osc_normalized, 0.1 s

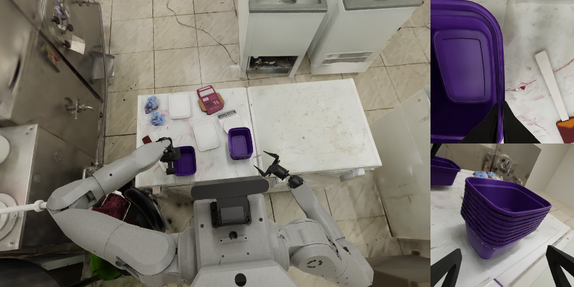R 393 -227 112, 67 73 -11, 72 -61 34, 89. L 441 241 101, -1 0 -100, -2 100 0, 5. Camera 62 35 1331, 34 -2 -94, -9 -100 -1

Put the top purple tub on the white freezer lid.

[0.000, 0.000, 0.000, 0.000, 0.000, 0.000, -0.99, 0.003, 0.001, -0.018, 0.000, 0.000, 0.000, 1.00]
